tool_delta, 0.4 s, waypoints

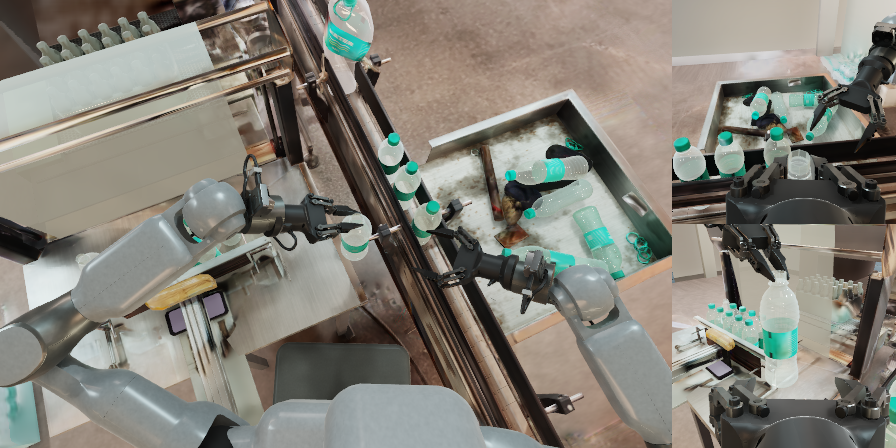R 183 839 271, -82 42 38, 41 -2 91, 89. L 42 757 308, 85 49 18, 21 -1 -98, 26. Camera 1228, 0 93 37, 100 0 0

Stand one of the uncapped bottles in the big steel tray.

R505496513503503502500 L548539561499501502474
